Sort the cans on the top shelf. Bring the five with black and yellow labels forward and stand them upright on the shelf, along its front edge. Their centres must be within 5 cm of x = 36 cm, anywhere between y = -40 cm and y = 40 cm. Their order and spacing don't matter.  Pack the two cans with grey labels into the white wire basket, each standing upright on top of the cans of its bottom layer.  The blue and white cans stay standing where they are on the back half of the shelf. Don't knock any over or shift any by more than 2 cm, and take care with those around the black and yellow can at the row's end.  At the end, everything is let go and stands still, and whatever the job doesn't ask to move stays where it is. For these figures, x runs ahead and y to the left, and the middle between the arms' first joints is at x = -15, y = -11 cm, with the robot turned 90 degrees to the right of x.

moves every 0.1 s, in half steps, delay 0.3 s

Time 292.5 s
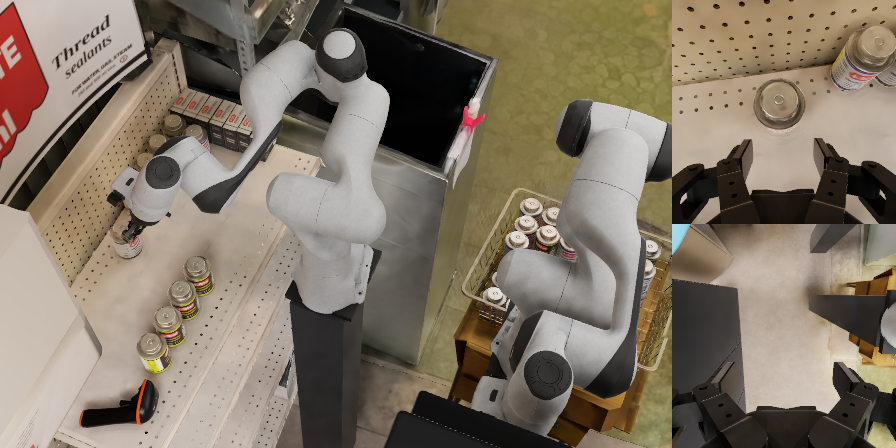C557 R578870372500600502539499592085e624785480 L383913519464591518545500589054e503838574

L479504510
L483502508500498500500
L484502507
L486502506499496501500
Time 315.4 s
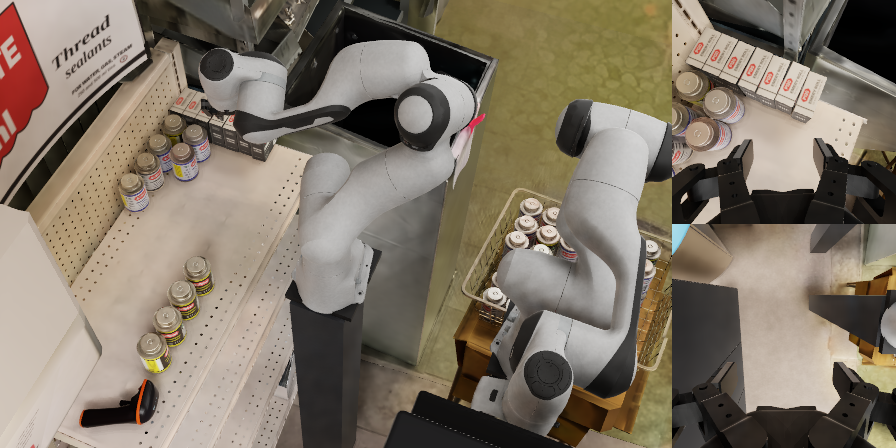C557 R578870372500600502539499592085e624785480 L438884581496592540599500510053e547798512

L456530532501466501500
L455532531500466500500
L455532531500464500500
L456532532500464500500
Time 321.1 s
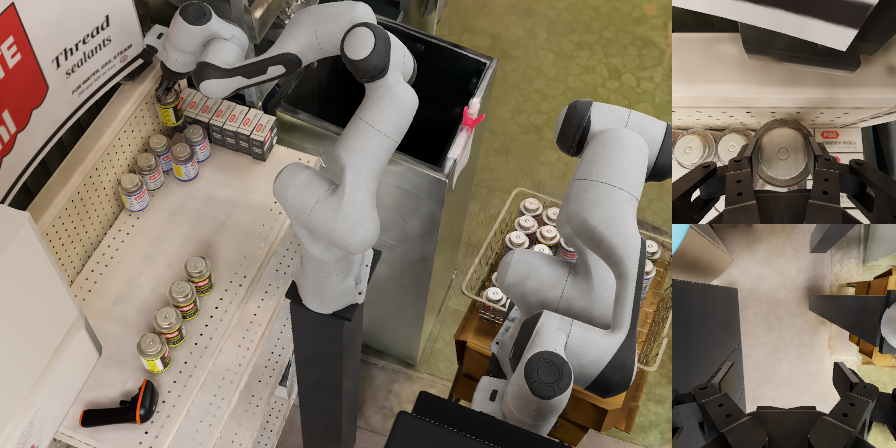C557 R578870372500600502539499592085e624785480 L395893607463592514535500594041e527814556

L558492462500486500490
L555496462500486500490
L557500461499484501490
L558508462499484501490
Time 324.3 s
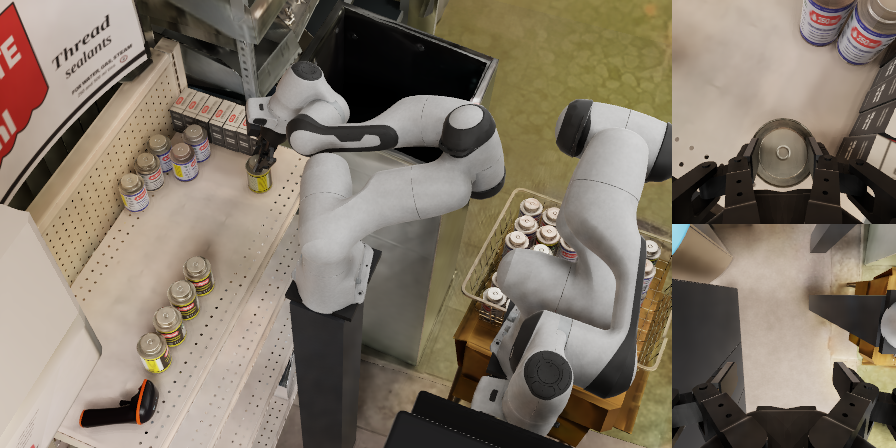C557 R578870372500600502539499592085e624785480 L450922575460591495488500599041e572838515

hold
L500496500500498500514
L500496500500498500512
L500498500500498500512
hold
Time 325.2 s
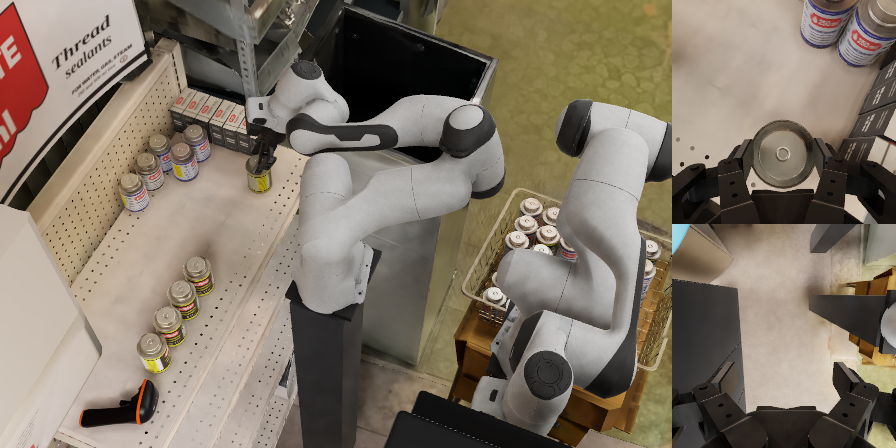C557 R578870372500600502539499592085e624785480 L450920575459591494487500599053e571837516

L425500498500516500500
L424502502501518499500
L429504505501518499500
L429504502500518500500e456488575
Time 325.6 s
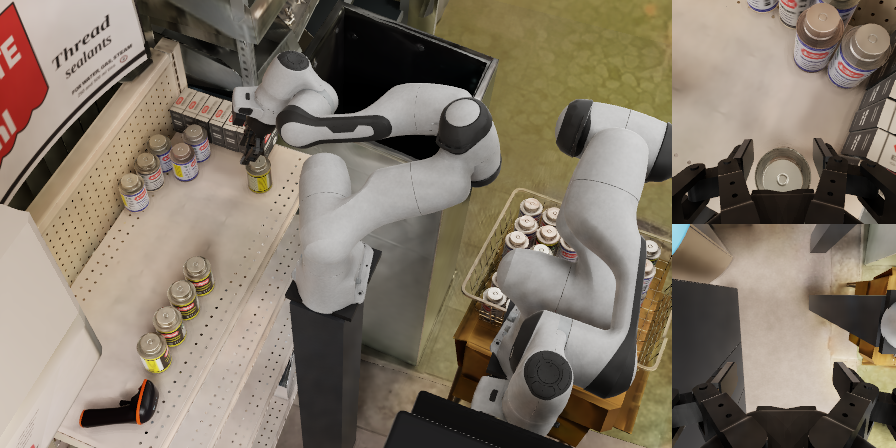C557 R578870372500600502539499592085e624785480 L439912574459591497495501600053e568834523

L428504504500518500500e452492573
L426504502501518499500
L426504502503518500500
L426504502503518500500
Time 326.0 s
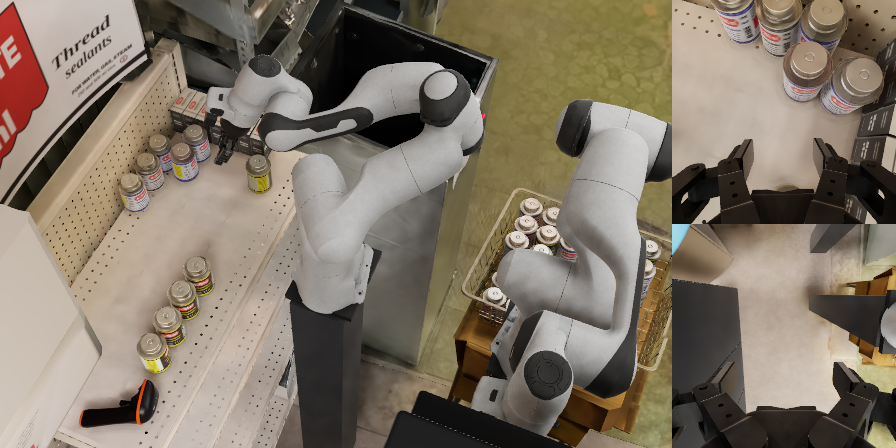C557 R578870372500600502539499592085e624785480 L424913575460591502508501600053e558830538

L429504502500518500500
L429504502500518500500
L428504504500518500500
L428504504501518499500
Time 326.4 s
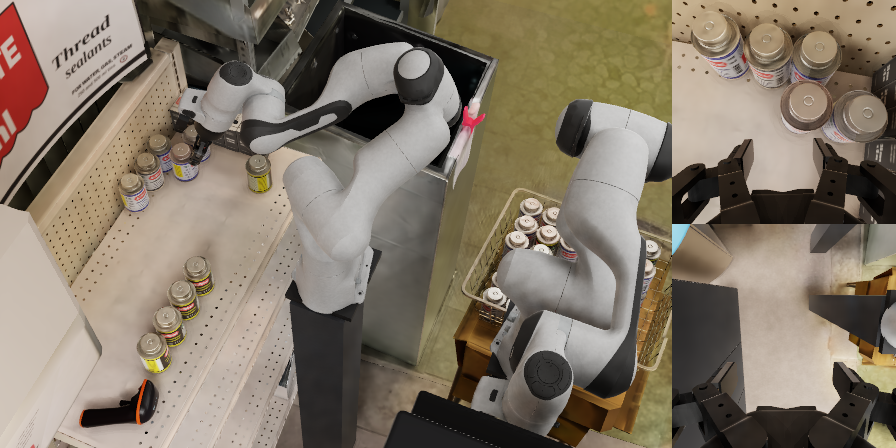C557 R578870372500600502539499592085e624785480 L410913574461592508521501598053e546827551

L458504503501510499500
L463502503503510500500
L467504501500512503500
L456502501501510501500
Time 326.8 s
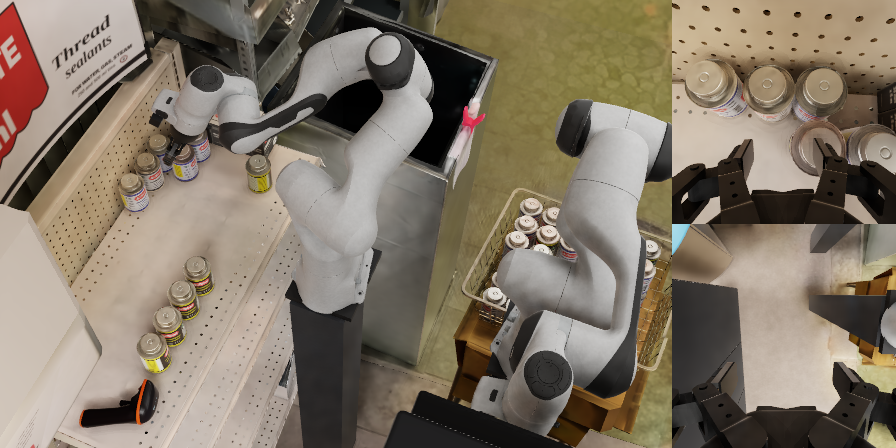C557 R578870372500600502539499592085e624785480 L396913575462592513532500595053e533826560

L466502500
L479502504
L486502503
L480502500
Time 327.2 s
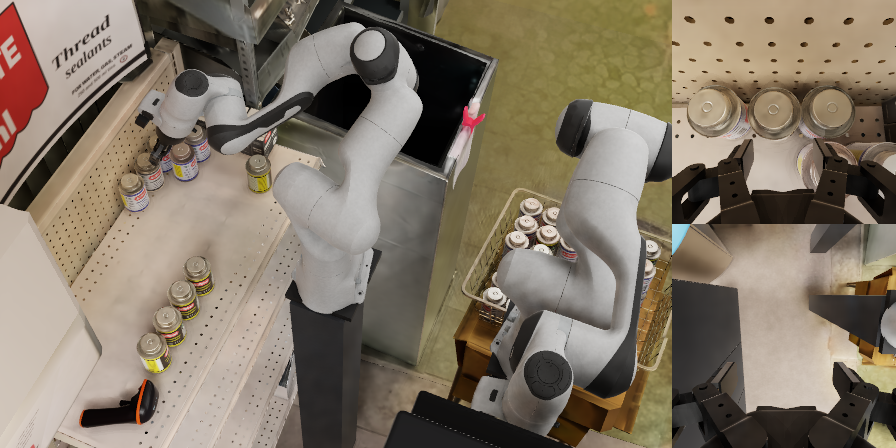C557 R578870372500600502539499592085e624785480 L389914575462591515538500593053e526825563

L476500498
L482502501
L487502501
L486502500
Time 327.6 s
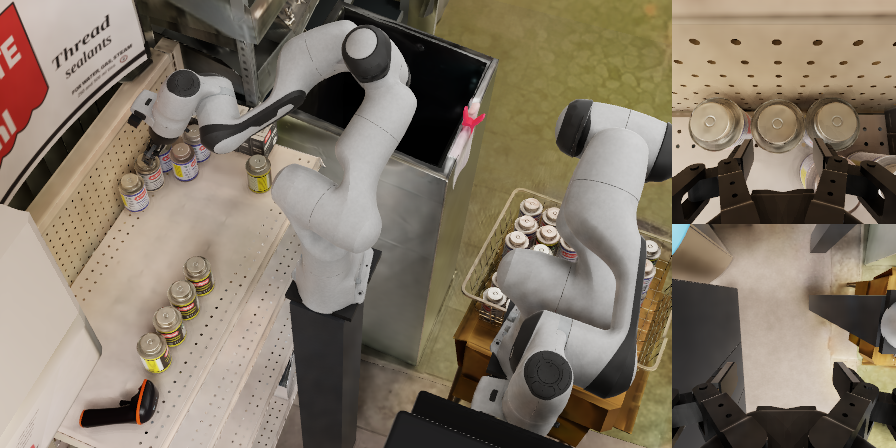C557 R578870372500600502539499592085e624785480 L385914575462591515538500593053e522825565

L484502498
L489502500
L496502501
hold
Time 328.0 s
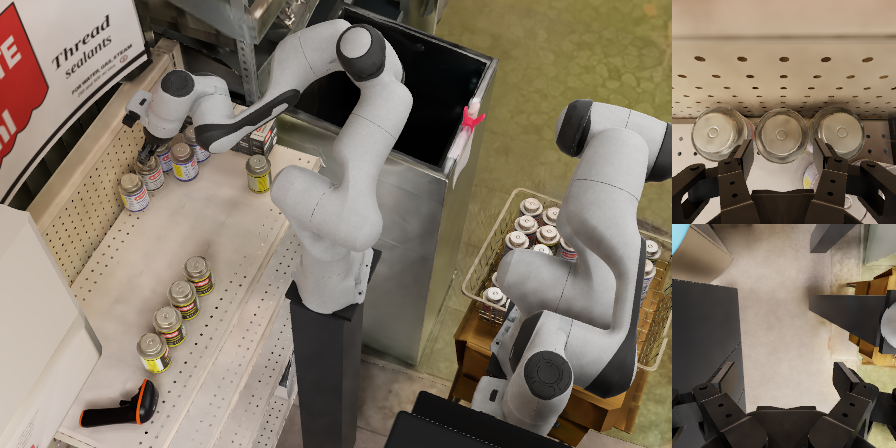C557 R578870372500600502539499592085e624785480 L383914575462591515538500592053e519825566

hold
hold
hold
L496512501
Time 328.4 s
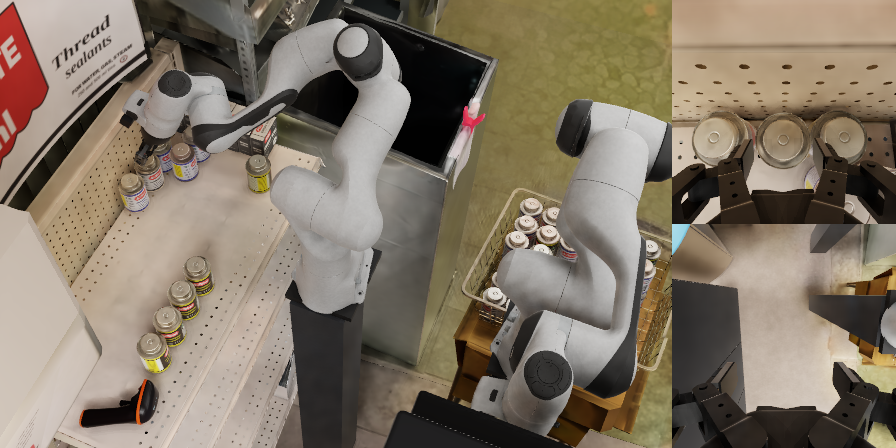C557 R578870372500600502539499592085e624785480 L382914575462591515538500592053e518826567

L493522501
L489528503
L487520504
L493512504
L494510503
L493514501
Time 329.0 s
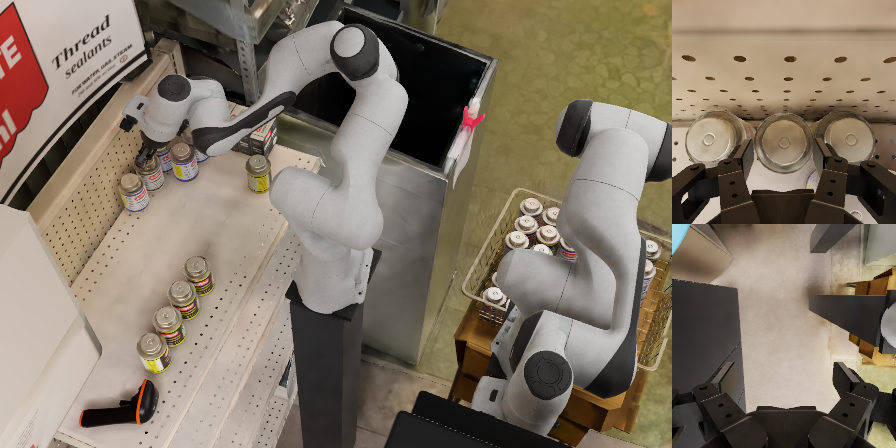C557 R578870372500600502539499592085e624785480 L381919575463592515538500593053e516828568

L491516503
L491514503
L494506503
hold
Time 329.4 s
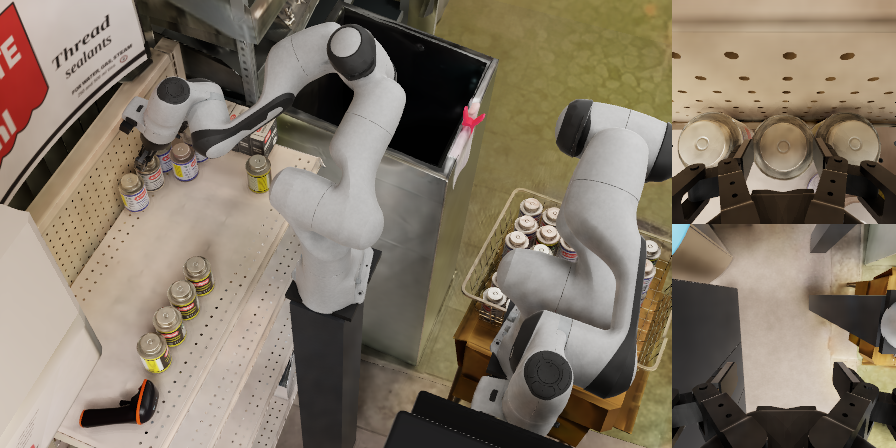C557 R578870372500600502539499592085e624785480 L380921576463592515538500593053e515829569

hold
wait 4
L500500500500500500473
L500500500500500500473
L500500500500500500476
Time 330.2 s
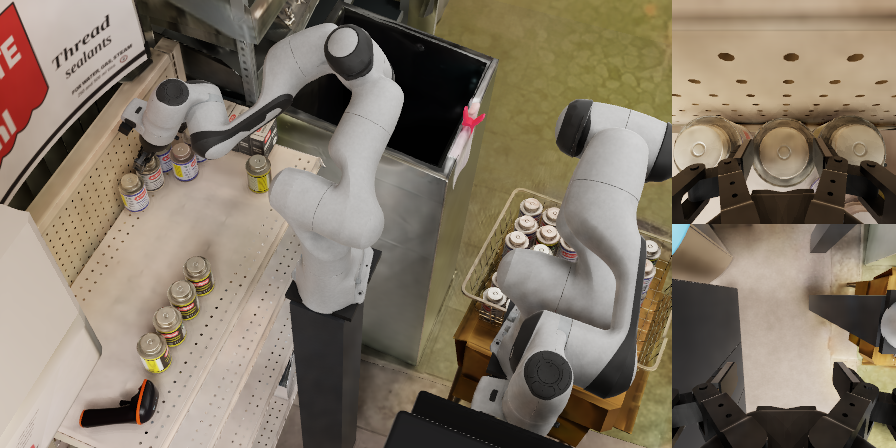C557 R578870372500600502539499592085e624785480 L379922576462591515538500592053e514830569

L501502499499500499485
L501502499499500499485
L501502499499500499485
L500484497
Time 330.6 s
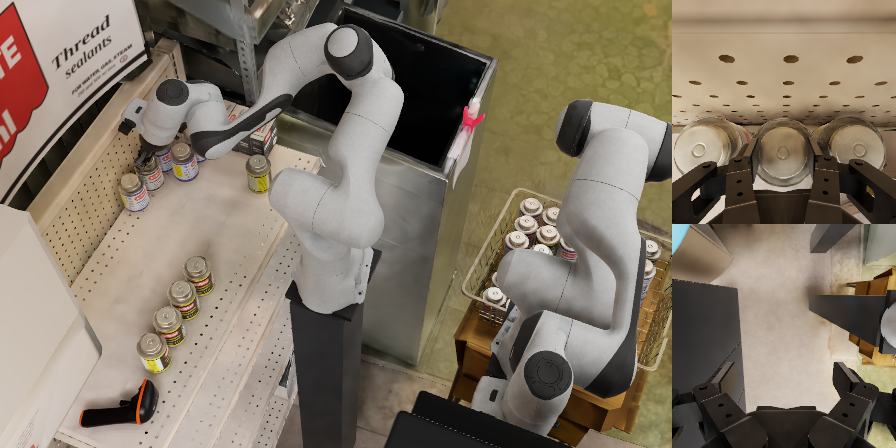C557 R578870372500600502539499592085e624785480 L379922576462591515538500592040e514830569

L500466494
L499430496
L500406497
L514400497501504501490
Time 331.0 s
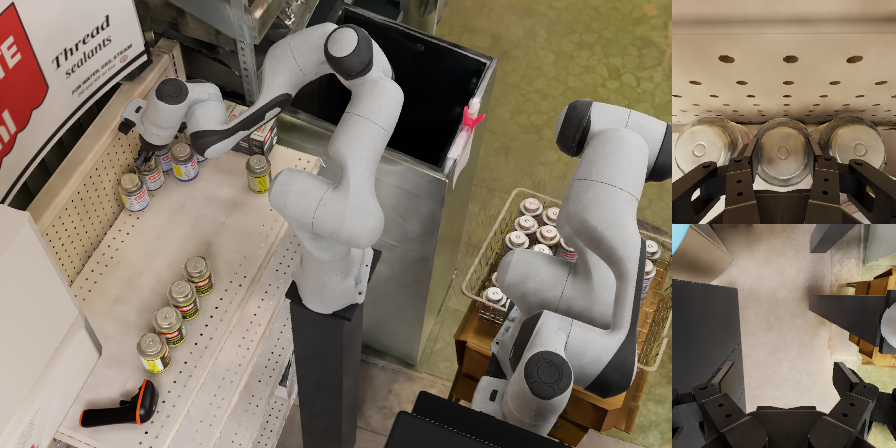C557 R578870372500600502539499592085e624785480 L379918575463592514538501592040e515827568

L523404494501508501490
L538424493500518500490
L547438493500526500490
L552452490501528501490
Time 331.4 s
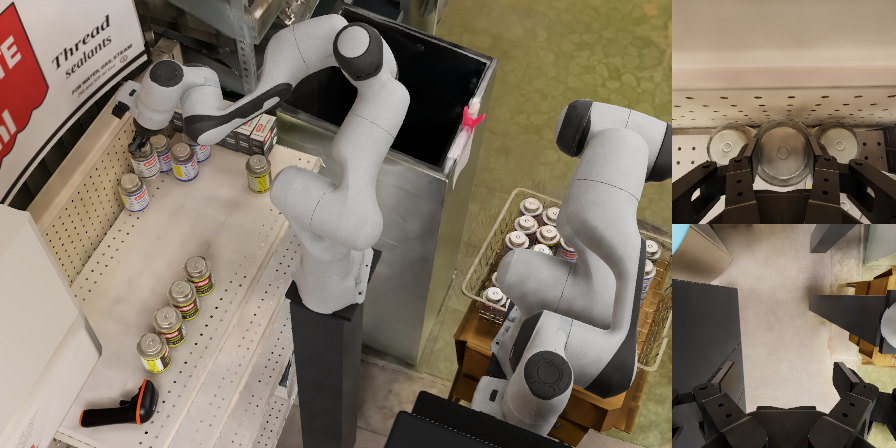C557 R578870372500600502539499592085e624785480 L382900575463592517543501590040e520821563

L551452489501528501490
L554452492501530501490
L552450493501530501490
L552452490501528501490
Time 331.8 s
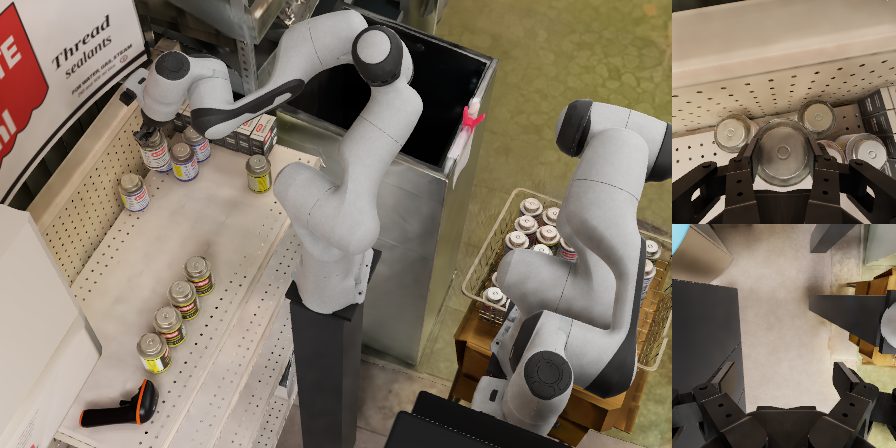C557 R578870372500600502539499592085e624785480 L391892573467592523558501581040e528815556

L557454492501528499490
L554454492501528499490
L552452490501528501490
L554454489501528501490
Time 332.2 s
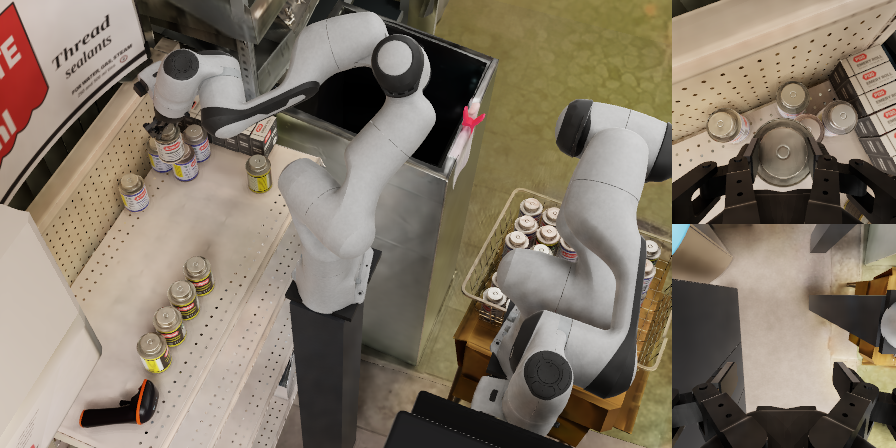C557 R578870372500600502539499592085e624785480 L402884572473592529574500567040e536811547

L558454490501528501490
L557454492501528501490
L554454492501528501490
L534472495501516501490
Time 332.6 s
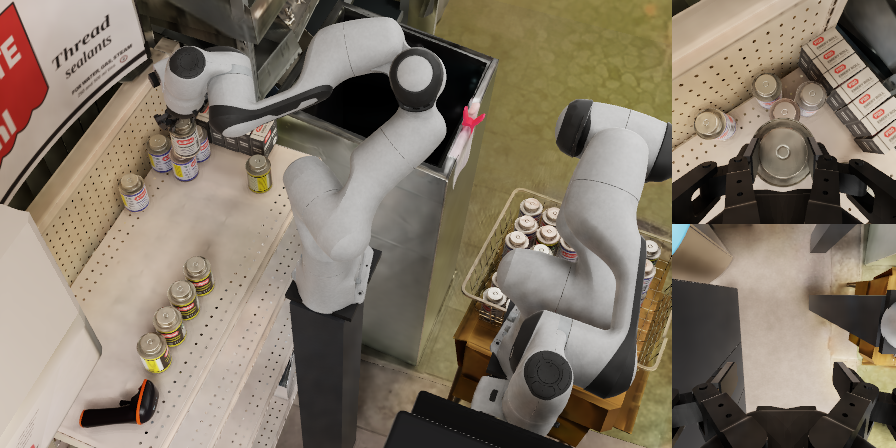C557 R578870372500600502539499592085e624785480 L413877570480592534586500550040e544810539

L511486497
L496496501
L497494503
L499490504
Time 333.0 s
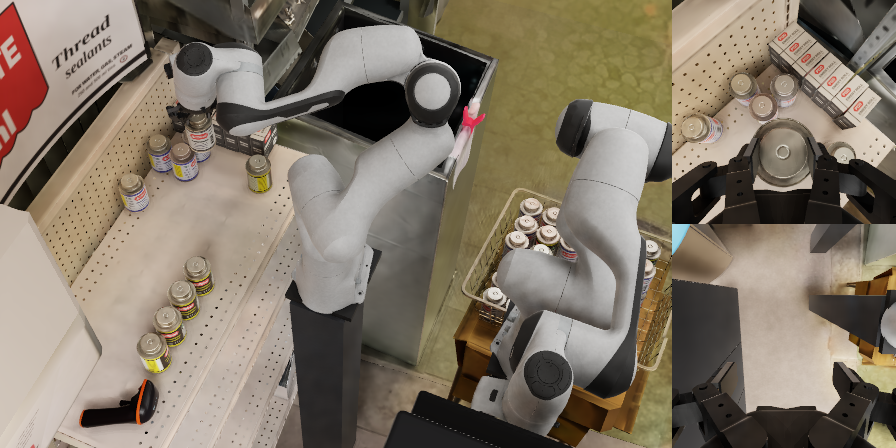C557 R578870372500600502539499592085e624785480 L420872568484592537592500539040e549810534

L499494501
hold
hold
hold
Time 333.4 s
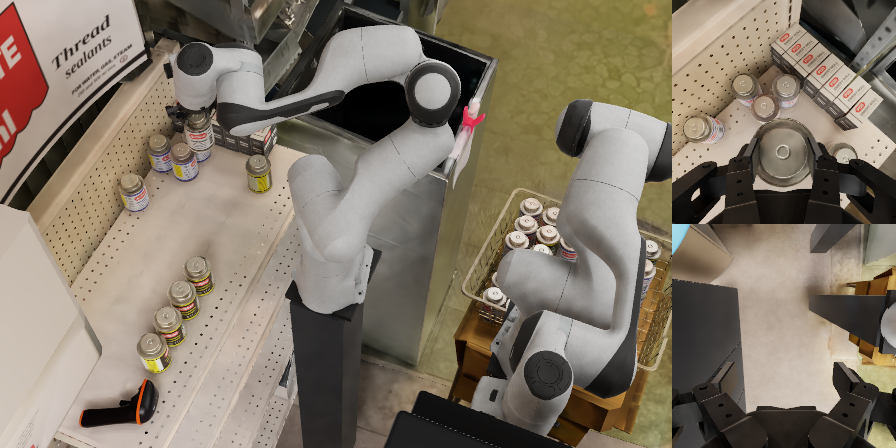C557 R578870372500600502539499592085e624785480 L419871569484591537592501539040e549811534

L510504510499508499490e499494493
L538518538492528497490e499482479
L579538577483554494490e496464456
L624554611477578491490e489448435
L668560624477600491490e478438424
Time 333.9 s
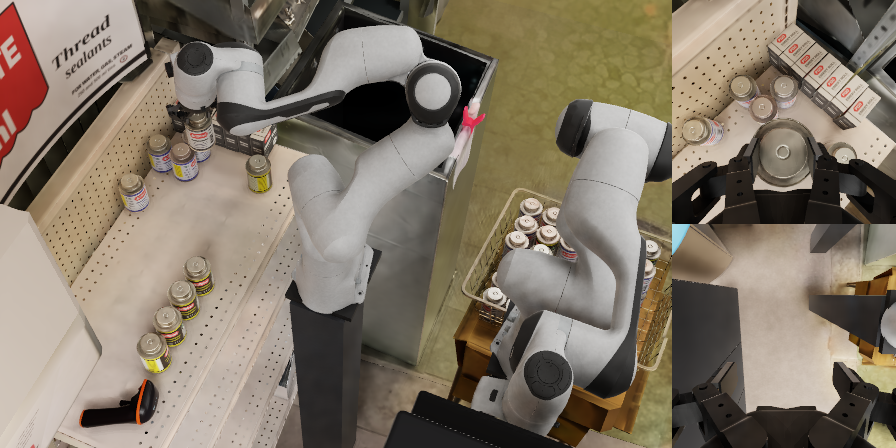C557 R578870372500600502539499592085e624785480 L425874574490593535597501525040e549807529

L713562621477618491490e465434419
L757558606482632493490e454434419
L795550579486644491490e441438426
L817534539492648489490e430442440
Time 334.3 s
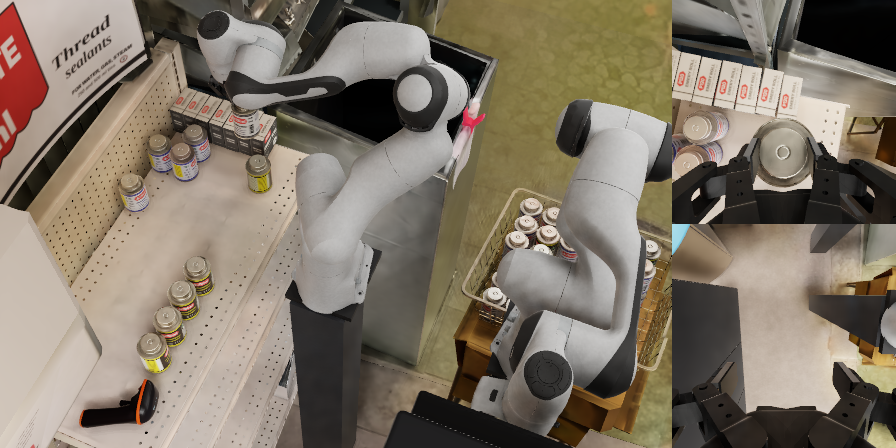C557 R578870372500600502539499592085e624785480 L465886598518597516585493448040e544797516

L821516495496646484490e422448459
L810498455500640480490e422456476
L783484422503630477490e428466490
L742474404506614477490e436474501
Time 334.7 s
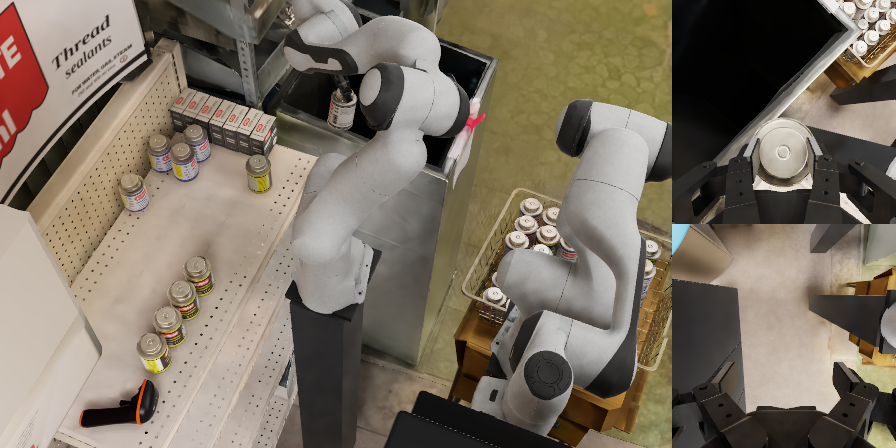C557 R578870372500600502539499592085e624785480 L524892604527595487504486401040e534788505

L693468402506592477490e448482507
L638472417504568482490e460488511
L574482450503540489490e476494510
L521492485501514496490e489496506
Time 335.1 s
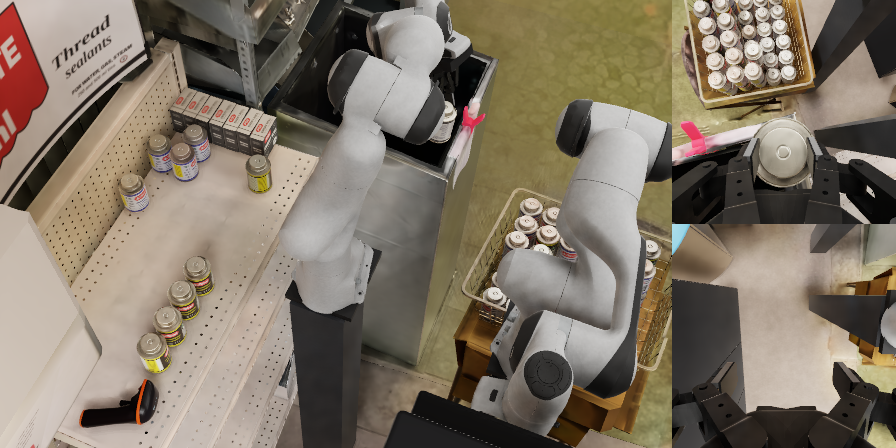C557 R578870372500600502539499592085e624785480 L577887585523592468426495433040e522782503

hold
hold
L506500497
L506500497
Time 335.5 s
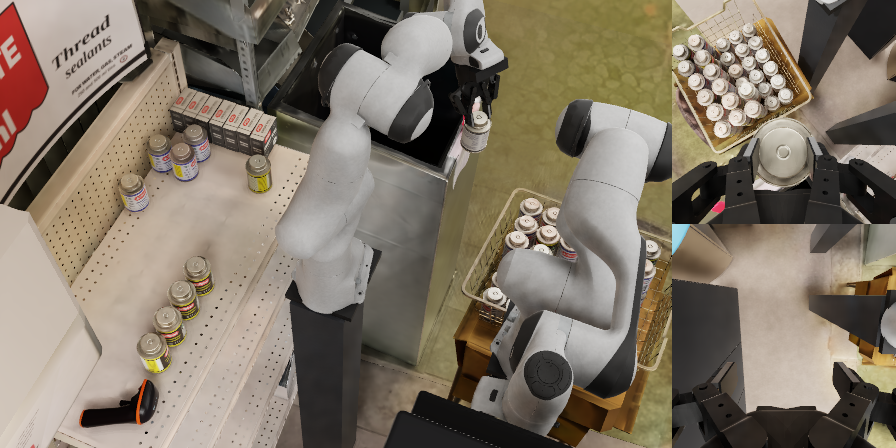C557 R578870372500600502539499592085e624785480 L586885579522592466416500446040e519781503

hold
hold
hold
hold
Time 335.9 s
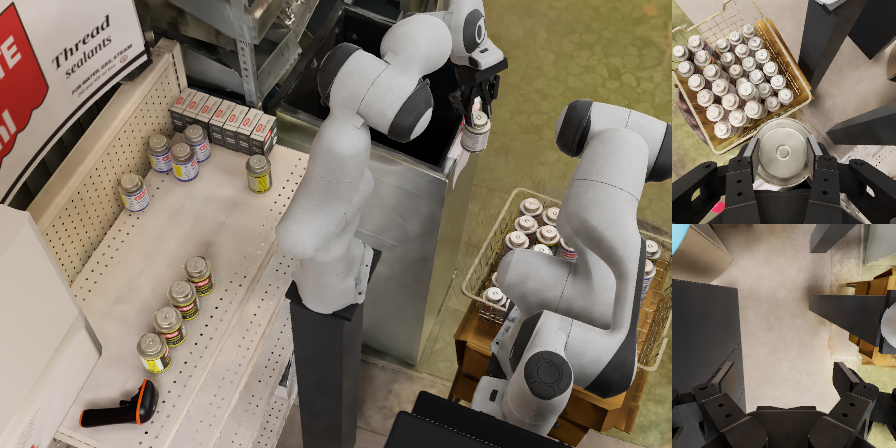C557 R578870372500600502539499592085e624785480 L586885579522591466415500447040e518781504

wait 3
L504498501503504500490e507502496
L516496510510512501490e524506487
L531496520518524502490e548514478
L547508524524536504490e575526471
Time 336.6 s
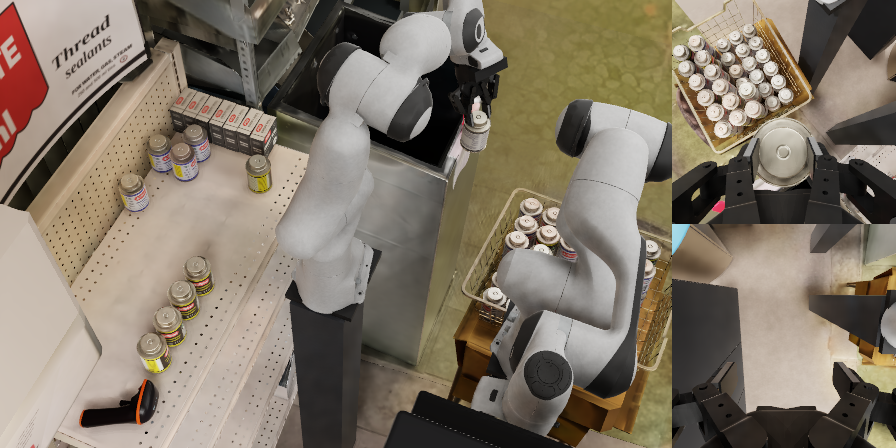C557 R578870372500600502539499592085e624785480 L586885579522591466415500447040e520782503

L556528523524544507490e593538475
L562558520521552510490e606554485
L562592517515556513490e612568499
L557628512506558514490e612584519
